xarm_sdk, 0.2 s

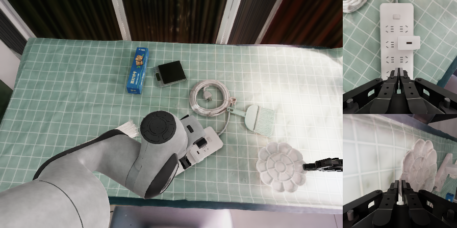R 357 -487 55, 4 73 -68, 2 68 73, 6. L 389 -43 121, 9 -15 -99, -86 -52 0, 1. Camera 209 -24 860, 40 1 -92, 0 -100 -1
right.set_servo_cartesian([357.4, -486.8, 55.5, 133.1, 0.8, 177.8])
right.set_gripper_position(59)
left.set_servo_cartesian([389.5, -43.0, 120.9, 179.8, -9.9, -58.8])
left.set_gripper_position(13)

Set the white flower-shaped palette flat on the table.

right.set_servo_cartesian([362.5, -490.1, 40.6, 133.1, -0.3, 179.3])
right.set_gripper_position(1)
left.set_servo_cartesian([389.3, -43.3, 120.9, 179.8, -9.9, -58.7])
left.set_gripper_position(4)
